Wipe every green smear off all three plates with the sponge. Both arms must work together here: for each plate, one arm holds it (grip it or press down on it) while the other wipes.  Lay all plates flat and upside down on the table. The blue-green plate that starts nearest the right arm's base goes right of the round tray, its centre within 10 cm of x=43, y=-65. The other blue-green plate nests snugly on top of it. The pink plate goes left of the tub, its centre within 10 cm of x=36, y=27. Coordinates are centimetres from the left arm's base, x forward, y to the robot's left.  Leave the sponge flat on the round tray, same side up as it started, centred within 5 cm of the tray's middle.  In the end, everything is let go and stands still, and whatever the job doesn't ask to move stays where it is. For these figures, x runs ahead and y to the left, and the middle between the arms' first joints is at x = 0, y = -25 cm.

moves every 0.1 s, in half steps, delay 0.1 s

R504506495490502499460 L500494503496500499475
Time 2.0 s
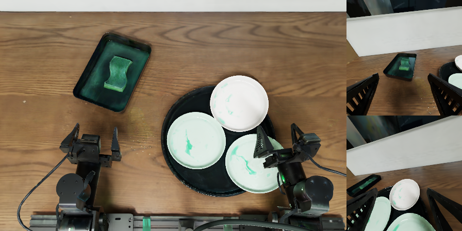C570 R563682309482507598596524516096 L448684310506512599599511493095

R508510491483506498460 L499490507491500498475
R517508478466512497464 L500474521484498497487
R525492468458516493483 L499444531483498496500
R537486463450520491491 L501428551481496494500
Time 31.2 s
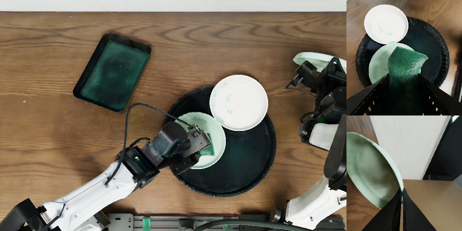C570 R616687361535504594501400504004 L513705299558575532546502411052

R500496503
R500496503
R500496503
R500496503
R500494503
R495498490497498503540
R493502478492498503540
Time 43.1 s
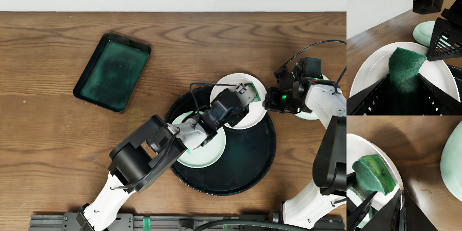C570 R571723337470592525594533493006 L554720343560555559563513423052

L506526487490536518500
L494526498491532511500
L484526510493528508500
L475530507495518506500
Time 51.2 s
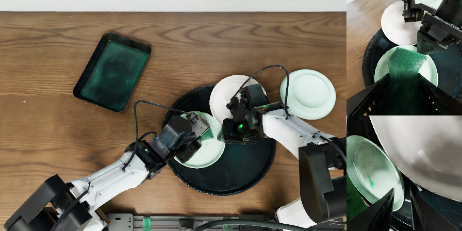C570 R536727310459591501591541502031 L514711310550574544564502424052

R504506498 L502516501
R503504500 L502516501
R503504500 L502514501
R503504500 L500512500
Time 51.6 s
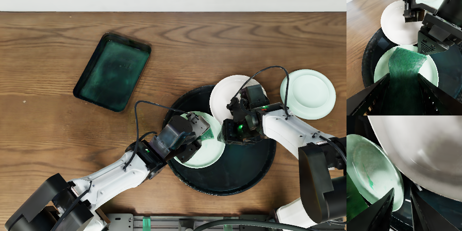C570 R536727310459591501591541502031 L514712310550575544564502424052

R503504500 L500504500
R503504500
R503504500
R503504500
R503504500
R503504500
R503504500
R503504500
R501510498496500499469 L506512502
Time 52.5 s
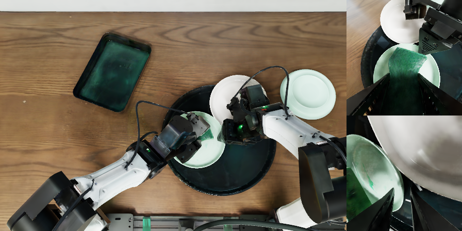C570 R536727310459591501591541502031 L514713310549575544565502424052

R503516497494500498469 L511522502
R501510498497500497488 L513540503
R500502503500500500500 L514552499
L510554495497500503500
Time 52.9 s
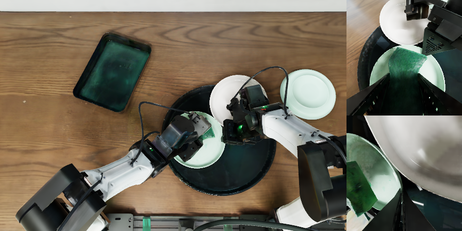C570 R536727309459591500591541501003 L516717313550574545565503424052

L505554491496500505500
L504540493
L505532494
L494522495496488499500
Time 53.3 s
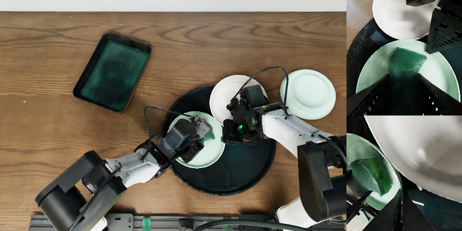C570 R536727309459591500591541501003 L517723313549574546565504424052

L482520493495478496500
L484520476497470497500
L490520460500468500500
L504520459498468509500
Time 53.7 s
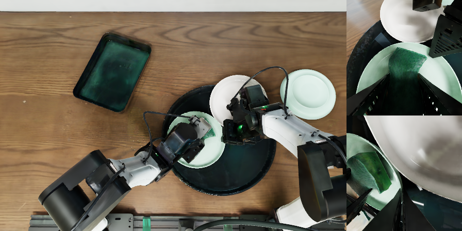C570 R536727309459591500591541501003 L517723313545570555573506432052

L512520465494472513500
L512518489487478512500
L511516509484484510500
L499514526482496503500
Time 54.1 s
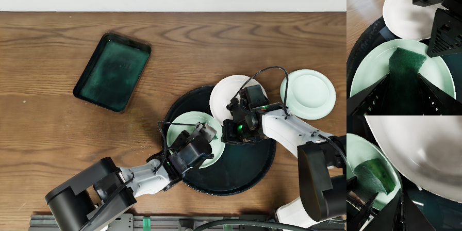C570 R536727309459591500591541502003 L519724311534574558580510440052

L488514535481504497500
L475514529484512491500
L466516518489520491500
L467518492498528493500
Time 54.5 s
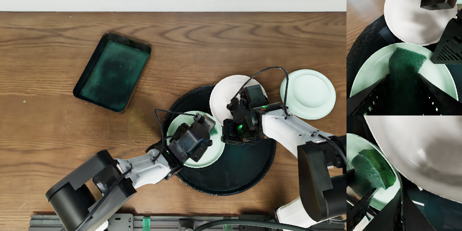C570 R536727310459591501591541500003 L518723316541575552578501437052

L471518469504532495500
L484520452506536505500
L497522442505538512500
L512522450498540517500
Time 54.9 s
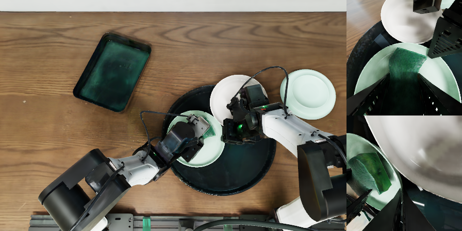C570 R536727310459591501591541501003 L516723314551570550568503427052

L522522456493540520500
L525516474488540514500
L526514488486540507500
L511514502486538501500
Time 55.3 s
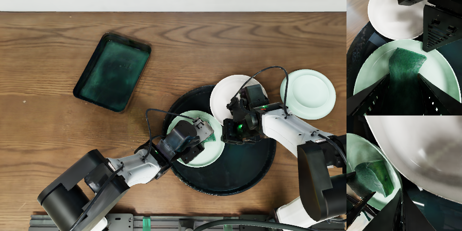C570 R536727310459591501591541501003 L518724313551574543556508418052

L498514511489532498500
L485514508490522499500
L475514505493512502500
L475514492495500503500
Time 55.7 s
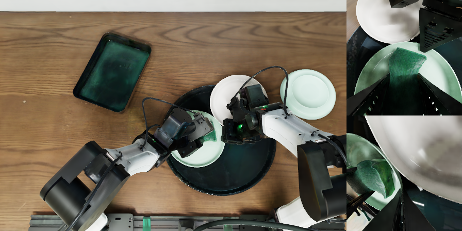C570 R536727310459591501591541501003 L518724314558574533546503411052

L476516479495492503500
L488516468496480505500
L497516463493472505500
L500518476490464505500
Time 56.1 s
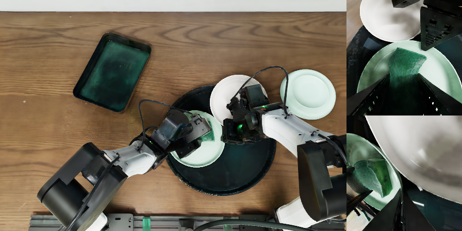C570 R536727310459591501591541501003 L517724314556573539551506414052

L495518488489462504500
L489504488490470502500
L486490488492480501500
L479458484493488499500
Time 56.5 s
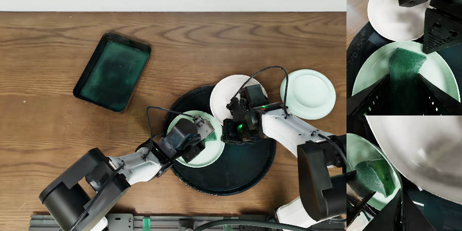C570 R536727310459591501591541501003 L517723313550575544562505422052

L476428485494492498500
L456414486500490494500
L444404494506486490500
L407422491506478490500
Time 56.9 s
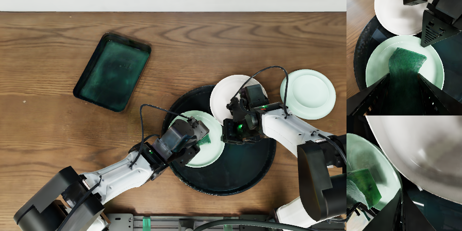C570 R536727310459591501591541501003 L510714309546577544565504424052

L377452483501472493500
L360470479500470494500
L360474479501472493500
L372474479504478493500
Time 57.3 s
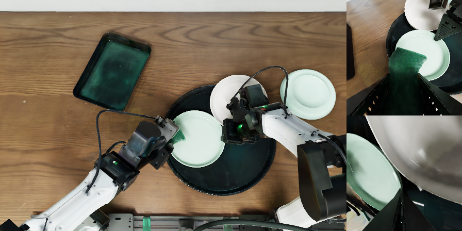C570 R536727310459591501591541501003 L485708306537577552579503439052

L386476478504484493500
L424480481504492495500
L453484483504500495500
L486490488502508494500
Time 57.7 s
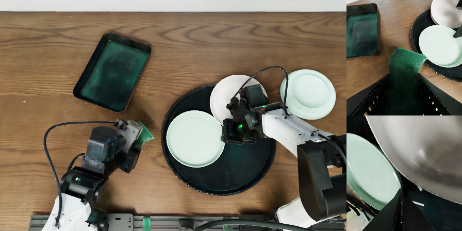C570 R536727310459591501591541501003 L468705304530576558587503451052

L499496492501508496500
L509498492500510497500
L508498491500508497500
L507498492500506497500
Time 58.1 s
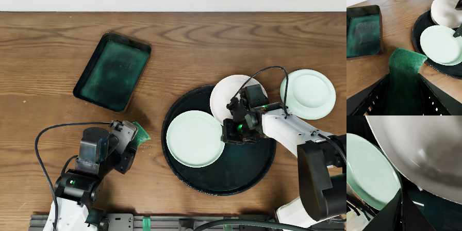C570 R536727310459591501591541501003 L467705304531575558586503449052

L507498492500504497500
L504498495
L503500497
hold
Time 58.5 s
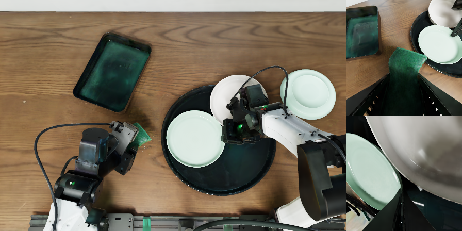C570 R536727310459591501591541501003 L468704303533575557585502448052

hold
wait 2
R498482509503500500498
R496464520508500499498
R499442523510500501498
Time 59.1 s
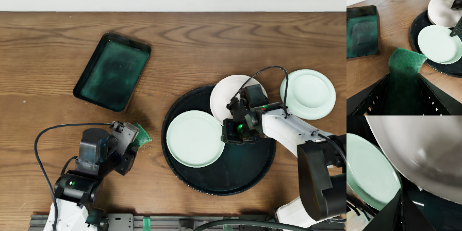C570 R536727309459591500591541501003 L468704303534575557585502448052

R497420524513498503498
R512400532527494502498
R526384544541490501498
R553380554559480496498 L517502502500508500500
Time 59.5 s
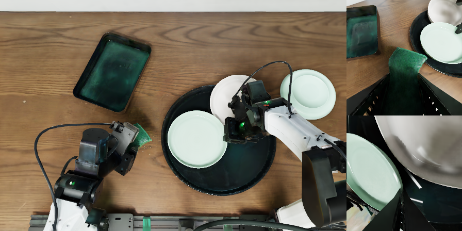C570 R538719310461592501592539503003 L468704303534575557585502448052

R572384560572470491498 L534504503500516500500
R585384563581462480498 L574508509499534502500
R588384563586458471498 L608514509497550503500
R591382566588456463498 L636514512497564503500
